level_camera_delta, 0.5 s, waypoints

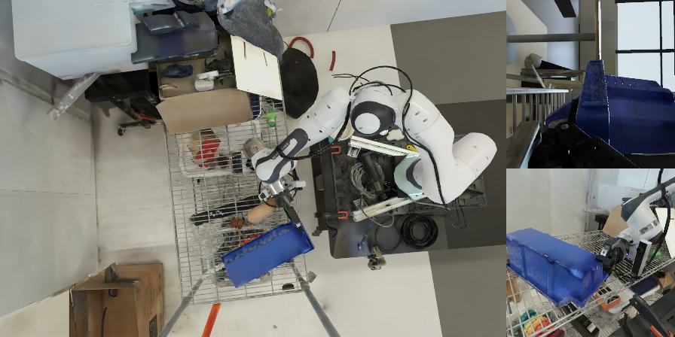R 183 1424 -107, 48 8 -87, 2 -100 -8, 79. Camera 1524, 0 100 9, 100 0 0

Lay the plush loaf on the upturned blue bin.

R502506497502504502509
